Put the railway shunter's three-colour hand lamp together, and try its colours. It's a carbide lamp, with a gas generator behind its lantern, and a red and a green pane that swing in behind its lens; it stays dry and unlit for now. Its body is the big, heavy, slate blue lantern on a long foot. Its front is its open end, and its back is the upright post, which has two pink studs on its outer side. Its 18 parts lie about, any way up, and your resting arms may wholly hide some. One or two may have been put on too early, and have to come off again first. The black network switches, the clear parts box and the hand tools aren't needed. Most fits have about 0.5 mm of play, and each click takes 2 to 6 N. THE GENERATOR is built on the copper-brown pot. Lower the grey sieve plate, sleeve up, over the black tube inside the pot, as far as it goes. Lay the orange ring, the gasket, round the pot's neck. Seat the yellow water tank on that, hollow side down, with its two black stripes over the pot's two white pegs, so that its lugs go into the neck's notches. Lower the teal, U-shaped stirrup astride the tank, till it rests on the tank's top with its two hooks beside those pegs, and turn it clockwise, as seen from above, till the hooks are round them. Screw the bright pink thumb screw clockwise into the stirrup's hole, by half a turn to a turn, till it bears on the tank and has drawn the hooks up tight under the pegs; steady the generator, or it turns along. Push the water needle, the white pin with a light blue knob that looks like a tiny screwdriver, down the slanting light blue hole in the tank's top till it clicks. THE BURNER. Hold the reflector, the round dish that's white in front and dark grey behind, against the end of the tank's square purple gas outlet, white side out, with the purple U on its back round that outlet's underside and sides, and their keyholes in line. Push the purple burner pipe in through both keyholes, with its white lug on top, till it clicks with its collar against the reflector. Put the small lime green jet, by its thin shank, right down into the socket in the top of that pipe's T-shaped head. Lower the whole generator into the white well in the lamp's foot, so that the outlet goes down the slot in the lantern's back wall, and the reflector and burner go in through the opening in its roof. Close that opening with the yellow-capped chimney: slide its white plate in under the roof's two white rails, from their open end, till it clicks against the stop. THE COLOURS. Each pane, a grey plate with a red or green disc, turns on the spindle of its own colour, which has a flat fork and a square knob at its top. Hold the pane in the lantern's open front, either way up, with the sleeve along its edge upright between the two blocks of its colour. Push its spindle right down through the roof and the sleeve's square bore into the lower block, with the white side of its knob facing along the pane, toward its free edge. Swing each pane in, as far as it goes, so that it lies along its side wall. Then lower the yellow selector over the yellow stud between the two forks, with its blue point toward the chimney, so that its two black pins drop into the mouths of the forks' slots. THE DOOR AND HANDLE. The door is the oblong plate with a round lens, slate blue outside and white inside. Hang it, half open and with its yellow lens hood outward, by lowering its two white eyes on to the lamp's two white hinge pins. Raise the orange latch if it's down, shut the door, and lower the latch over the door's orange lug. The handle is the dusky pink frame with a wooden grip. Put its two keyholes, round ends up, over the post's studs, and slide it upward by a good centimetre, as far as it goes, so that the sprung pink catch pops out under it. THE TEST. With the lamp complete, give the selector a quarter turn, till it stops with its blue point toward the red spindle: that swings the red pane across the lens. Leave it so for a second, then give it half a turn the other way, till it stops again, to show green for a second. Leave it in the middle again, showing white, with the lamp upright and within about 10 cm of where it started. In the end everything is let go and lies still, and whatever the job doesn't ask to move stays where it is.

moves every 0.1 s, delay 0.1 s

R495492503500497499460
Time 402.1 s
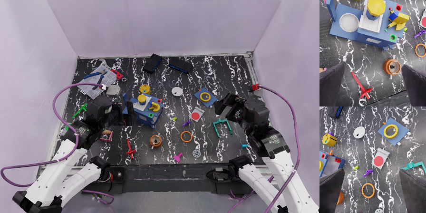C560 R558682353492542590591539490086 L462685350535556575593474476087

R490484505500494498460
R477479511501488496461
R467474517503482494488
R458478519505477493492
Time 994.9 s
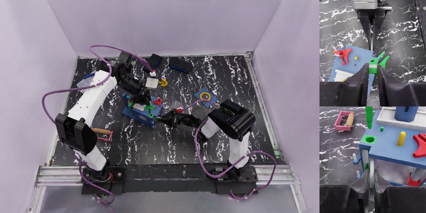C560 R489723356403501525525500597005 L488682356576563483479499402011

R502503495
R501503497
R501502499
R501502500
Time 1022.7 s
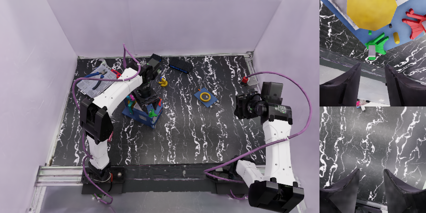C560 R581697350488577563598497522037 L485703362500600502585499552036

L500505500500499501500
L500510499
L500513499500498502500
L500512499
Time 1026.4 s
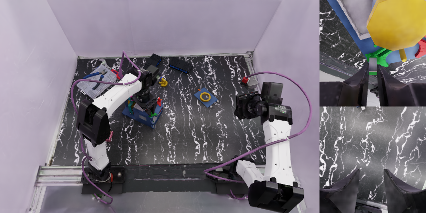C560 R581697349488577563598497522037 L484709362498600503570499571011

L500501500498471498490
L500501499498470498490
L501501499498470498490
L501501499498478498490
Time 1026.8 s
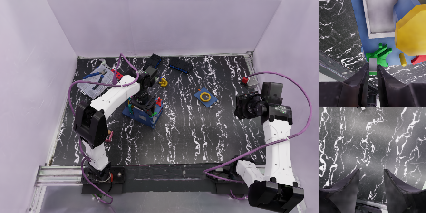C560 R581697349488577563598497522037 L483709362498600503553498585011

L501501499498485498490
L500501499499491499490
L500501499499492499490
L501501499498493499490
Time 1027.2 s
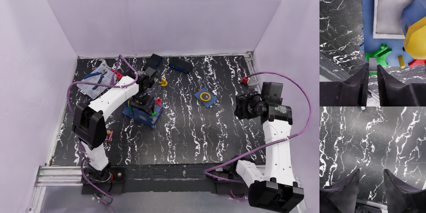C560 R581697349488577563598497522037 L483709362498600503541498591011

L500501500498493499490
L500501500498494499490
L500501499499495499490
L500501499499496500490
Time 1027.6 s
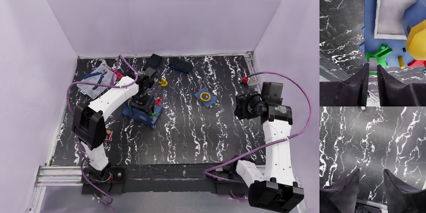C560 R581697349488577563598497522037 L483709362498600503539498592011

hold
hold
hold
hold
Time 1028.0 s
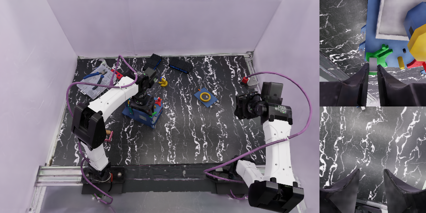C560 R581697349488577563598497522037 L483709362498600503535498594011

L500501500499501500526
L500501500499501500526
L500501500499502500524
L499501500500504501500
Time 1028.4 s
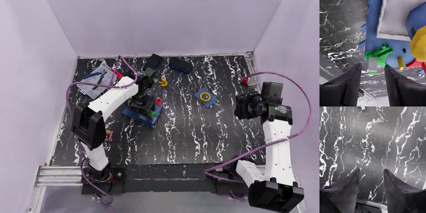C560 R581697349488577563598497522037 L483709362499600502532498595034

L499501500500504501500
L499501500500504501500
L499501500500504501500
L499493500501507501500
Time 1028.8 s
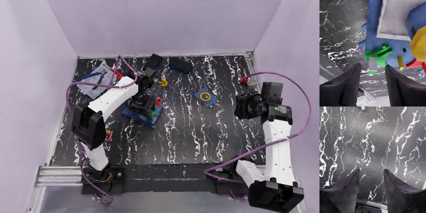C560 R581697349488577563598497522037 L483709362499600502532498595036

L498485500501509502500
L499477501501508502500
L499473501502505501500
L498481499501503502500
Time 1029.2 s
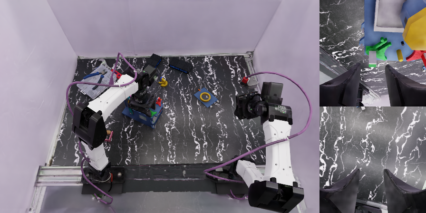C560 R581697349488577563598497522037 L484705362500600503539498592036

L496491497
L497496498
L498497500
L499497502
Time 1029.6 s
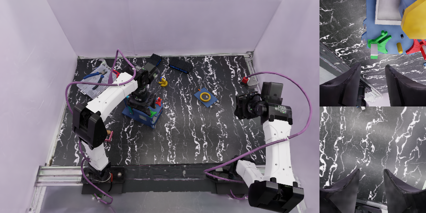C560 R581697349488577563598497522037 L483703361499600502540499592036

L500497503
L500498503
L500499502
hold
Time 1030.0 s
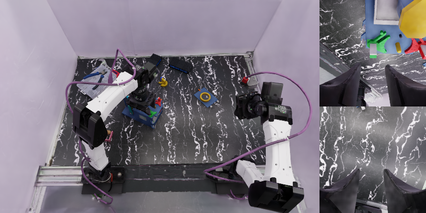C560 R581697349488577563598497522037 L483702362498600502540498592036

hold
hold
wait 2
R498492506501498500500 L498487508505504496500
R496484512501497500500 L496474517509508492500
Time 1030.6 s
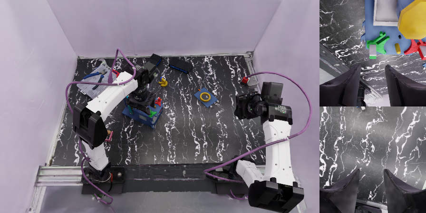C560 R581697349488577563598497522037 L483702362498600503541498591036

R492479526502495500500 L489469519511512491500
R488473537504494500500 L484469516512514491500
R485475544505493500500 L481472509511516491500
R483479547506494500500 L482473504512518491500
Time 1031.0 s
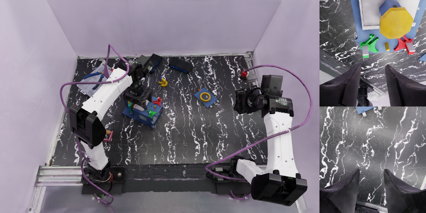C560 R580693355485578561596498526037 L479696367502600510548491587036

R482480549508495500500 L481474502513519492500
R481478551510496500500 L481478501513519493500
R480482552509496500500 L480484499512520494500
R478485552509497500500 L480487499512520495500
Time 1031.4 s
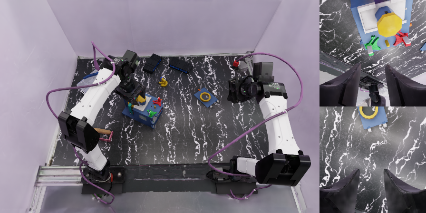C560 R574692368479577560594499534037 L472689368509598518560480577036

R477486551509497500500 L480489499512520496500
R474488550509497500500 L480489499513520497500
R473488550510497500500 L481489498514520497500
R472490549510497501500 L481490498514520497500
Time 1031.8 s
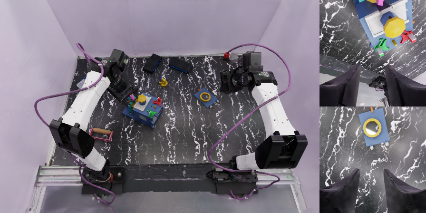C560 R568693380475576560592499539037 L464686367513596524572475565036

R470492548510497501500 L481491498514519498500
R468492547510498501500 L481493499515519499500
R466492546510498502500 L482494499515519499500
R464494544510498502500 L482495499515519500500
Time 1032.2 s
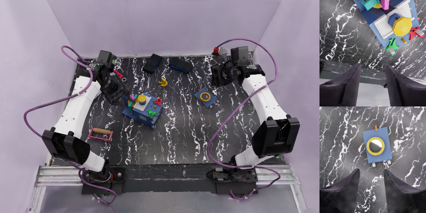C560 R559696391472574561590498544037 L457684365516594530581470551036

R464495543510498502500 L482495500516519501500
R463496542510498502500 L483496500516519501500
R461497541509497502500 L483497499516519502500
R460498539509497503500 L484497500516519503500
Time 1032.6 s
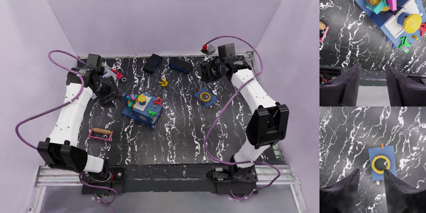C560 R549700401467572561587498549037 L450683363517592536588469536036

R459499537509498503500 L484498501517519503500
R458501534509498503500 L485499501517519504500
R456501533510498503500 L484500501517518504500
R456501533510498504500 L485500502517518505500
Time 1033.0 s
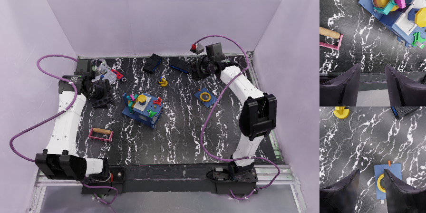C560 R538706408463571560585499553037 L443684360518589542594472519036

R456502532510498504500 L486501503517518506500
R456502530509498504500 L486502503517518506500
R455503529509498504500 L487502503517518507500
R454504526509498504500 L486504503517517507500
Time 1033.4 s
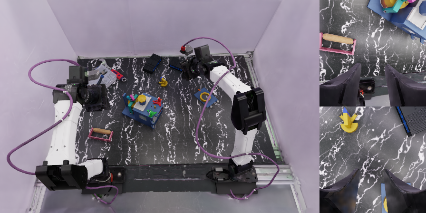C560 R527712414459569560582499557037 L437685357518586548597478504036

R453506524509498504500 L487504504517517508500
R454507523509499505500 L487506505517517508500
R456507522509499505500 L489510506516516508500
R460505520509499505500 L491512507515515508500
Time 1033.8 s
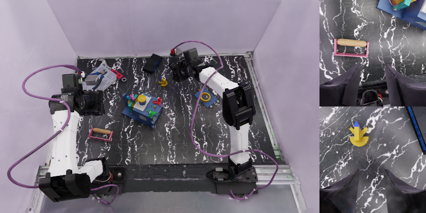C560 R515720418456567559580499561037 L432688354516583553599487490036

R465502519509500505500 L493513508514514507500
R469498518508500504500 L495510510514512505500
R472494517508501504500 L496507511513510504500
R476492516508501504500 L499502512511508502500
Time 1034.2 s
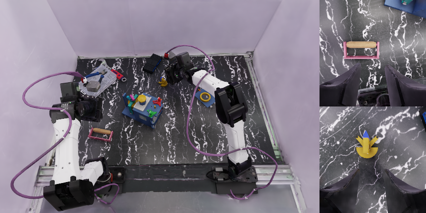C560 R508727420453566559578499563037 L428693352515581556598496480036

R479492513507501504500 L502498513510506500500
R482493512507501503500 L503497513509505499500
R483493512506501503500 L503498512508503498500
R483493512506501503500 L504498511507503498500
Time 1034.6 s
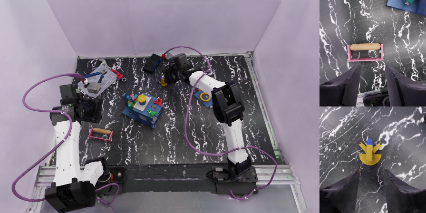C560 R505729421452565559577499563037 L427694353515580558597499476036

R482493512506501503500 L504498510507502497500
R483492511506501503500 L503498509506502498500
R484490510506502503500 L502497508506501498500
R486488510506502503500 L501497506504501499500
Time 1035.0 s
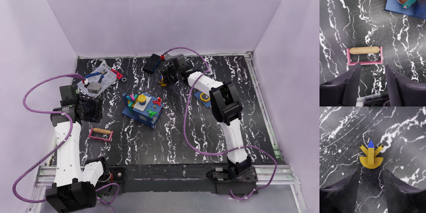C560 R503732422452565559577499564037 L428694354518577561597498474036

R488486510506502503500 L501498504
R488486510506502503500
R489487510506502503500
R489487509506502503500
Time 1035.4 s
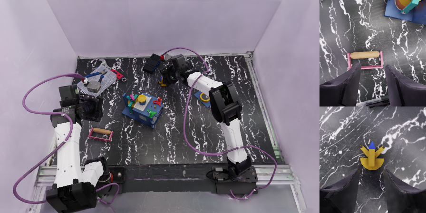C560 R502731422452564560577499563037 L429693356519575563596498474036

R490488508505501502500
R493491506503501502500
R497495504
hold
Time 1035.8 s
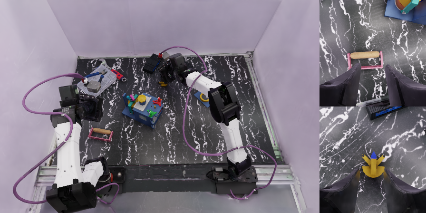C560 R499728425451560563578498563037 L429693356519575563596498473036

R502503500
R502503499
R502503499
R502502499
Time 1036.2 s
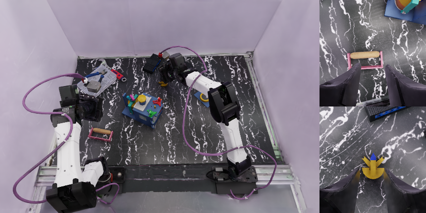C560 R499728425451560564578498562037 L429693356519575563596498474036

R502501499
R502502499
R502502499
R501502499
R501502499
R500508501
R499514503
R497519504
R496519505
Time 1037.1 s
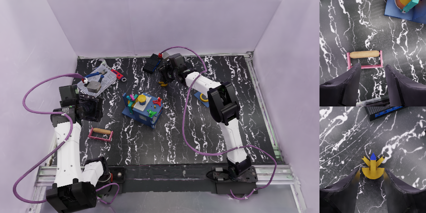C560 R499730425451560563578498562037 L429693355519576563596498474036

R495513505
R496503506
R495499507
R495498508503500501500
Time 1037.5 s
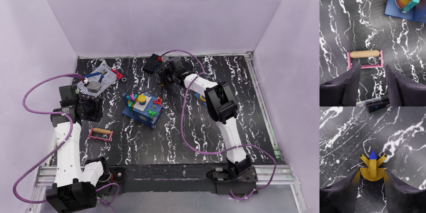C560 R499737425452562562578499562037 L428694355518576563596498474036

R494501508
R495503508
R495502507
R496498506
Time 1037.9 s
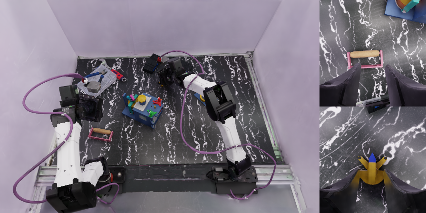C560 R499738426452562562578499562037 L428694355518576563596498474036

R496493506503500501500
R496491506503500501500
R496491506503500501500
R496492505503500501500
